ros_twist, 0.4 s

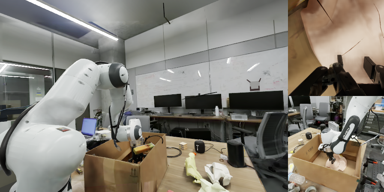R 535 123 58, -3 -9 -100, -93 37 0, 39. Camera -91 -386 538, 82 57 3, 57 -82 -6

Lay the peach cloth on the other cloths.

twist: {linear: {x: 0.001, y: 0.000, z: 0.001}, angular: {x: 0.00, y: -0.01, z: 0.00}}
gripper: {position: 0.000}
